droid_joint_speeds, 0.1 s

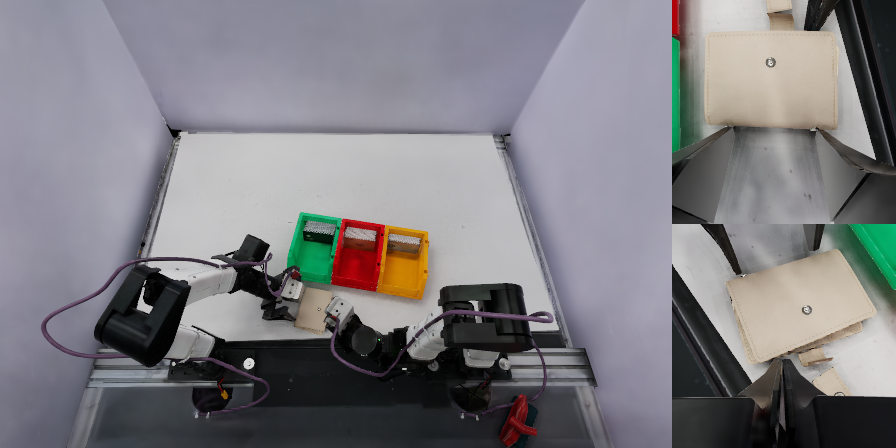R joints 86 98 17 51 29 13, 94 26 20, 53 74 -42, 82 -57 3, 0. L joints -24 80 25 -18 53 70, 147 115 26, -16 -80 -58, -98 21 -1, 67. Camera -169 17 957, 52 -1 -86, 0 -100 1

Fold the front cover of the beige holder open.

[-0.01, -0.01, 0.01, -0.02, -0.01, 0.00, 1.00, 0.00, 0.00, 0.00, 0.00, 0.00, 0.00, 0.27]
